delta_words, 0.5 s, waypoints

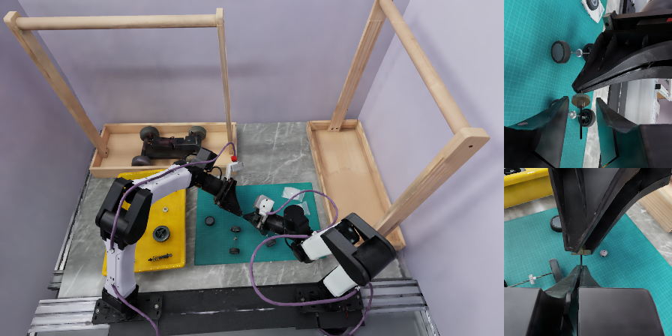R -10 886 409, -89 17 43, 42 -11 90, 1. L -39 871 429, 87 41 -27, 19 -78 -59, 31. Camera 972, 1 82 57, 100 -1 0

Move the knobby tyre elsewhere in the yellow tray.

R tipaway 0 close 1 L left 1 down 2 near 1 tipleft 1
